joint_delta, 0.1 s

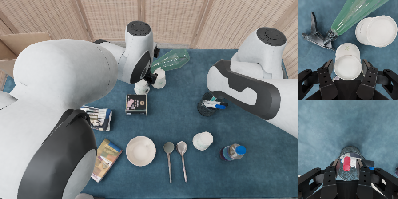R joints -22 0 19 -142 0 142 8, 476 -272 150, 1 0 -100, -82 -57 -1, 34. L joints -21 21 1 -123 -1 144 -44, 537 52 82, 0 0 -100, -35 -94 0, 58. Camera 148 10 848, 37 0 -93, 5 -100 1

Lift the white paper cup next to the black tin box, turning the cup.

L500500500500500500500494
